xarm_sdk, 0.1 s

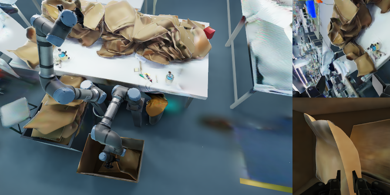R -541 -116 248, 2 -33 -94, -5 94 -34, 23. L 162 248 1495, 57 64 -52, -49 -24 -84, 88. Camera -621 -458 2162, 44 8 -89, 20 -98 1
right.set_servo_cartesian([-541.2, -116.3, 248.5, -160.4, 0.2, -176.8])
right.set_gripper_position(226)
left.set_servo_cartesian([162.2, 248.2, 1495.0, -121.9, 10.1, -48.1])
left.set_gripper_position(850)

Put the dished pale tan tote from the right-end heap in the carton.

right.set_servo_cartesian([-539.2, -67.1, 193.6, -165.9, 0.4, -176.9])
right.set_gripper_position(0)
left.set_servo_cartesian([162.3, 248.1, 1494.9, -121.9, 10.1, -48.1])
